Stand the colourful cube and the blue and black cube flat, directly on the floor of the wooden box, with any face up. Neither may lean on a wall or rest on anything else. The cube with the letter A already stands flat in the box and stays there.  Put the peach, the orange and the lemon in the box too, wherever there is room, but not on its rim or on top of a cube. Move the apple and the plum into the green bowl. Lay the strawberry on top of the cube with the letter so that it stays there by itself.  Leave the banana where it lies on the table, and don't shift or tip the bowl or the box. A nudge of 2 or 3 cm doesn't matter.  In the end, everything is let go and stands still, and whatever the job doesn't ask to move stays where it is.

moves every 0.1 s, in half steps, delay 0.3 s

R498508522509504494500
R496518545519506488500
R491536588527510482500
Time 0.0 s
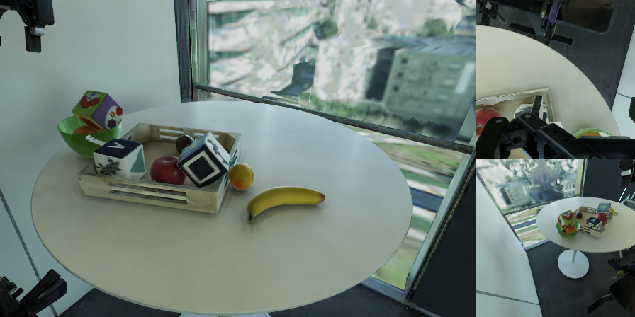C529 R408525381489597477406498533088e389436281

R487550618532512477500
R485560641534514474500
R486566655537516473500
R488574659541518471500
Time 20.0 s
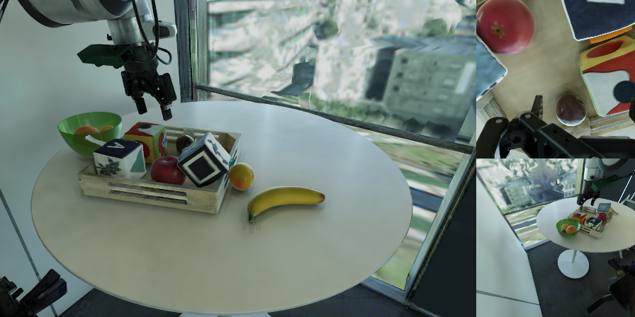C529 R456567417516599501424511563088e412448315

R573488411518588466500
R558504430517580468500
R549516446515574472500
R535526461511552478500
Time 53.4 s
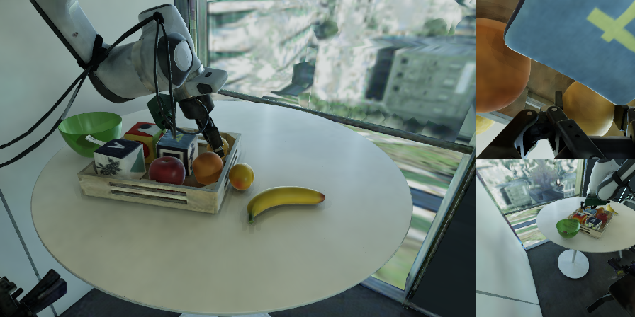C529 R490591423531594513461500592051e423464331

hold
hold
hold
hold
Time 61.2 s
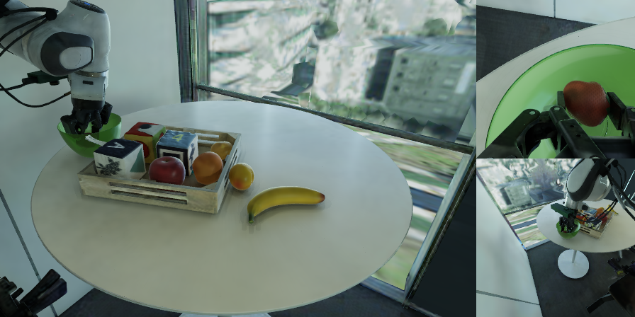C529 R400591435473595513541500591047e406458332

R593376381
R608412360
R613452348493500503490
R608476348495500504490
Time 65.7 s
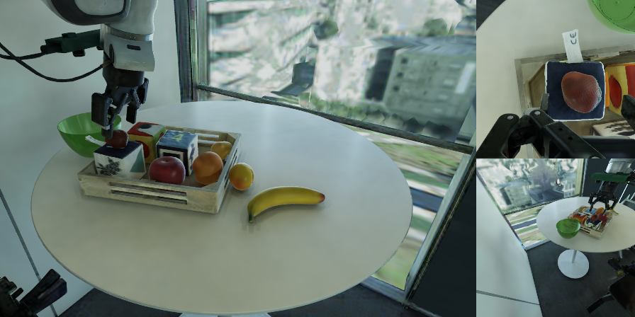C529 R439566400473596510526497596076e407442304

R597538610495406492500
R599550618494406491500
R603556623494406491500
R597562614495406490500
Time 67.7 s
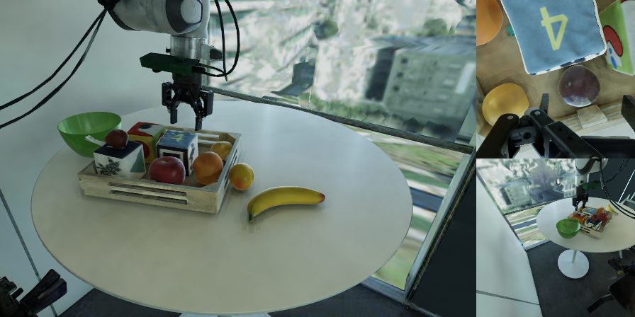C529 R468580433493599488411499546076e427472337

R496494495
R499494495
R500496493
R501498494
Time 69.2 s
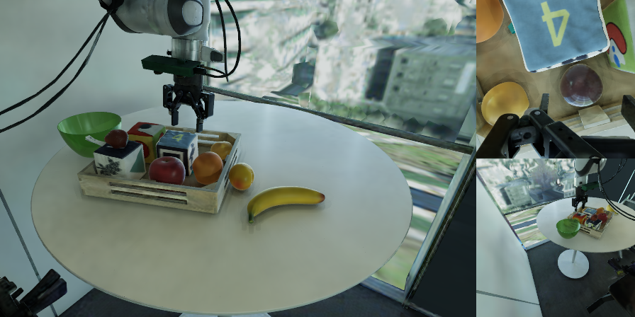C529 R469581433493599487411500546075e427474338

R501550505505500499500
R502546508507500497500
R502546508507500497500
R502536508507500497500
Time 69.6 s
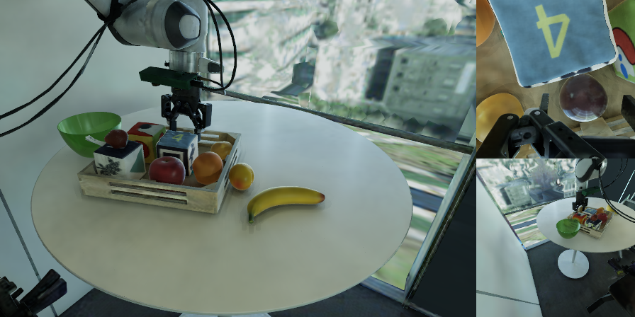C529 R467588431493599487411500547075e427474338

R503528511
R505518515
R505514515
R505514515
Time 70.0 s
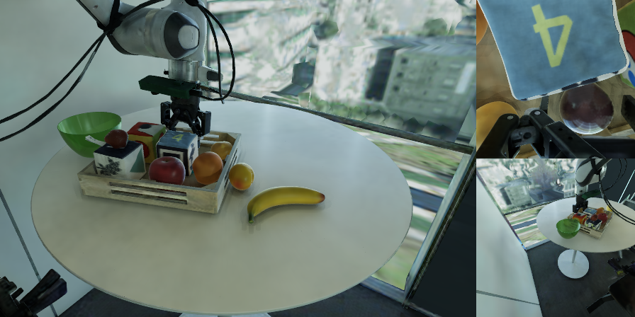C529 R467592430494599487411500546075e427475338

R505514515
R504514512
R502510508
R501506505
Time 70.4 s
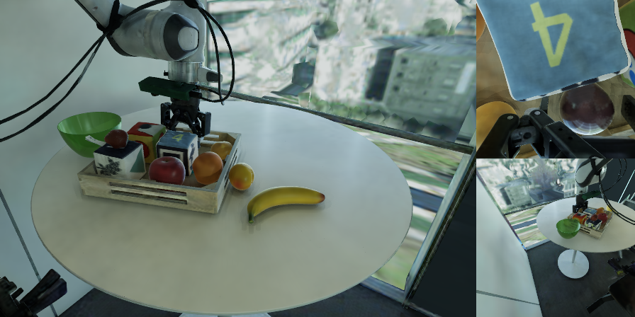C529 R467592430494599488411500546075e427475338

hold
hold
hold
hold
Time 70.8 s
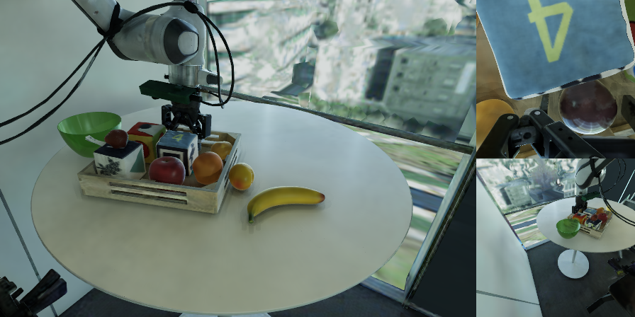C529 R467594431495599490411500547075e428476339

R502498501499500502460
R502496501499500502460
R502496501499500502460
R500498500499500502460
R499500497499500502460
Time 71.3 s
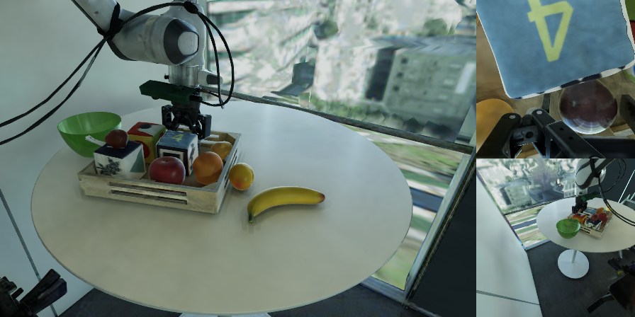C529 R467594432495599490412500547068e428476339

R499500497499500502460
R499500497499500502460
R499476497
R498454499
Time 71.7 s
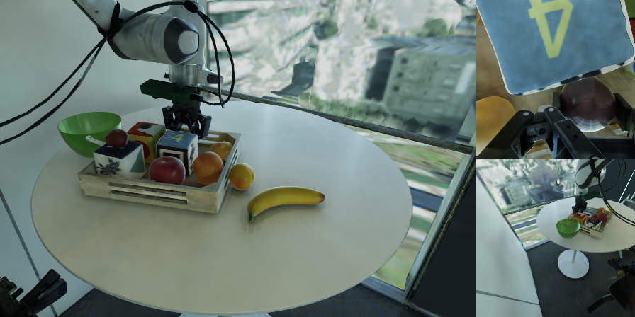C529 R468594432495599490412500547056e428476339

R502426501
R499404502
R496390502
R493384500
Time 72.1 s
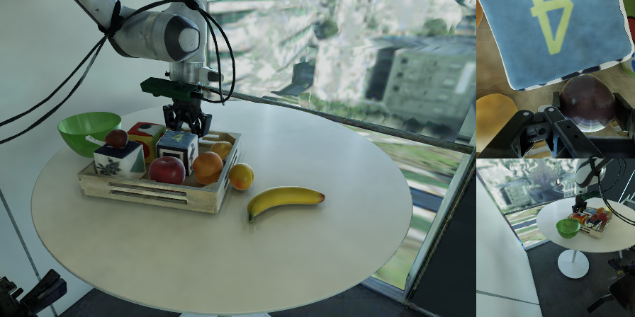C529 R468592432495599490412500547056e427475339

R453384497
R414386495497500505490
R365414491497500505490
R331442487
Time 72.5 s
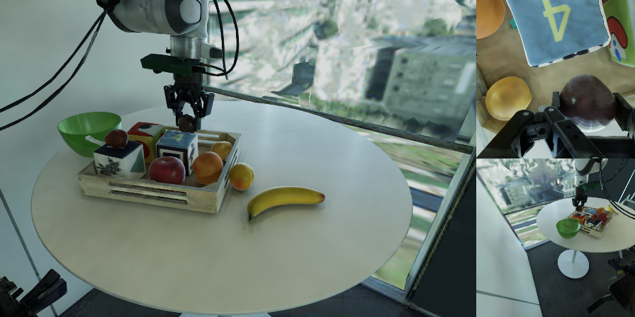C529 R469577434496599490412501547056e426471337

R312474475495500504490
R305492464495500504490
R309504460
R316510461500502504490
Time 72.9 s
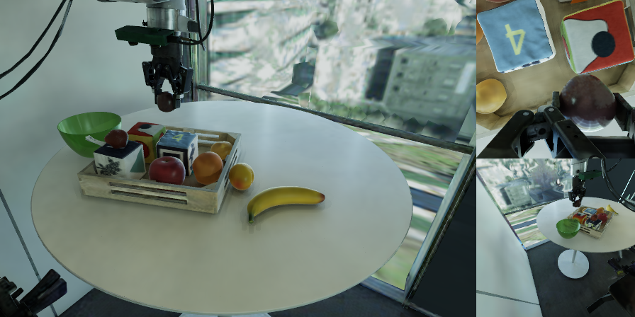C529 R453565436495599489411501546056e420465334

R337534465
R355556466501504503490
R393582468
R424600471
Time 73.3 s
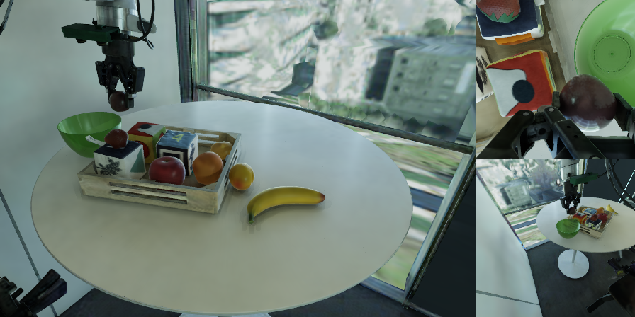C529 R424566434493599485411501545056e411459332

R457600479
R480594483503504502490
R491580488
R495568490
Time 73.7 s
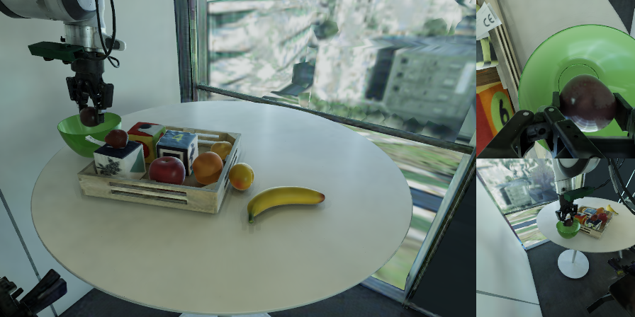C529 R407577431493598483411501545055e406459333

R497552489
R497540489
R499524490
R500512493
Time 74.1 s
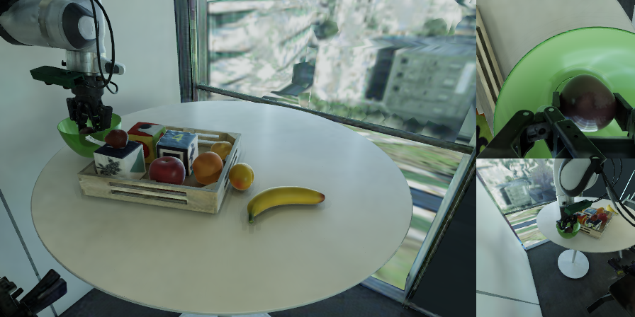C529 R405590429491598483411500546055e407463337

R501504494
R500502496
R501502494
R500500493
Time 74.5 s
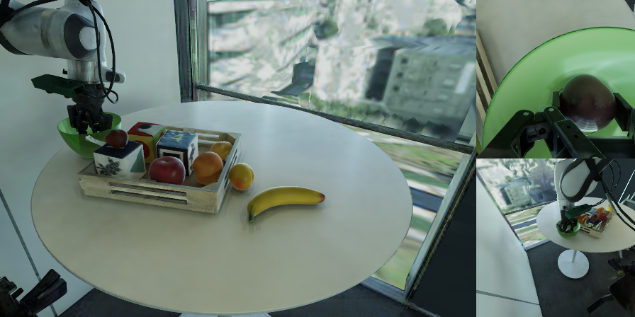C529 R405594428491598483411500546055e408464338

R501496491
R501496491
R501496494
R500496496
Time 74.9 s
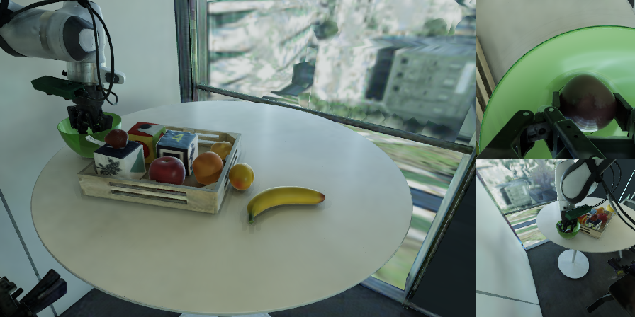C529 R405594428491598485412499547055e407464338

R500496500
hold
hold
hold
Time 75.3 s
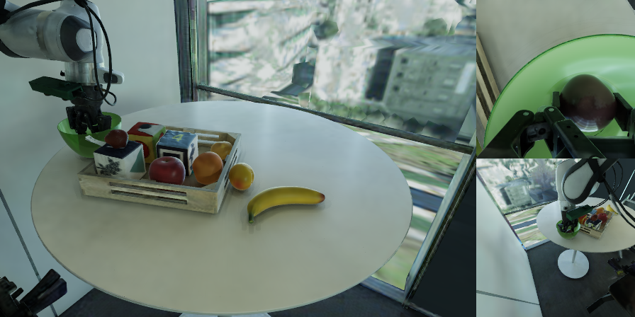C529 R405594427492599485412500547055e407463337

hold
hold
R500500500500500500514
R500500500500500500508
R500500500500500500508
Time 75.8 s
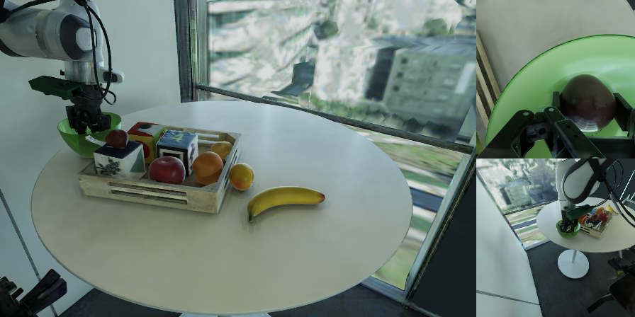C529 R405594427492599485412500547055e407463337

R500498500
R502486501
R502474501
R503450502
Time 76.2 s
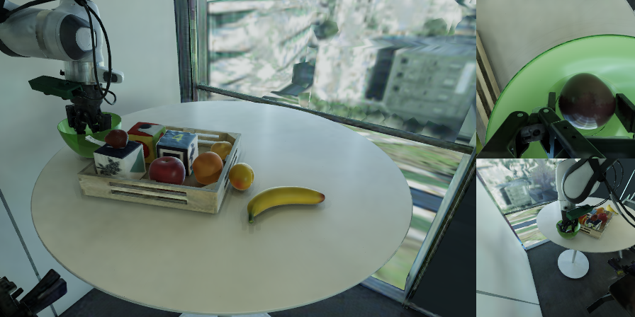C529 R405594427492599485412500547063e407463337

R503430502
R517394491500500500500
R528364484502500501500
R560364462503500502500
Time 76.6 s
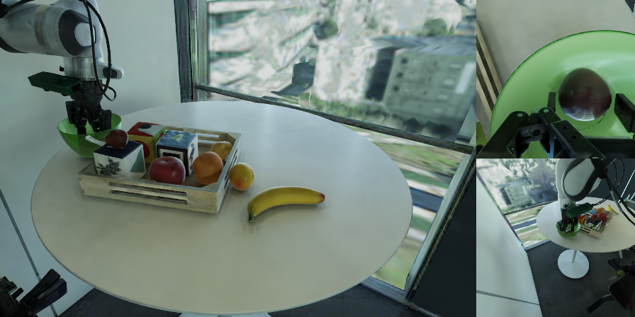C529 R405590429493599487412500547063e406461335

R587374438505500503500
R611416408506498506500
R624454391506498506500
R628484381506496506500
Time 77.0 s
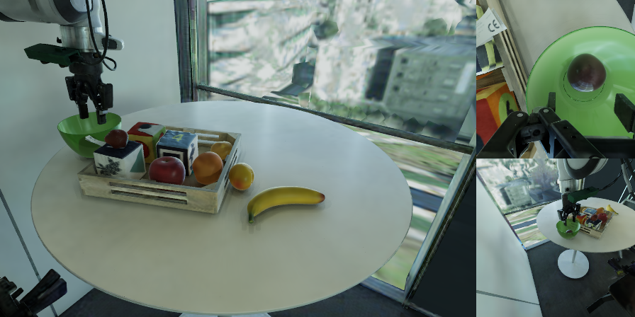C529 R411573429496599490412501548063e405454327

R626498384509496505500
R622504391511496504500
R620502395511496504500
R618506398511496504500
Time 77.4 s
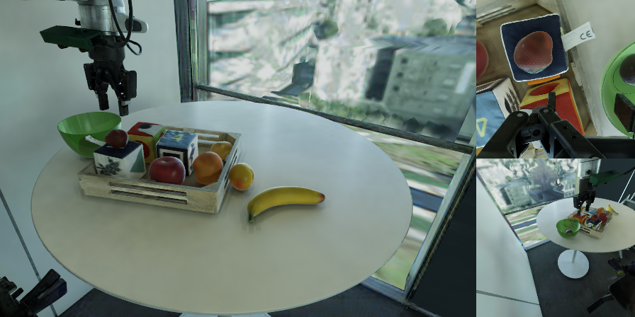C529 R432564415497600493413500549063e407446315

R618510401512496503500
R600528420512494503500
R581546435511494502500
R542554465510494503500
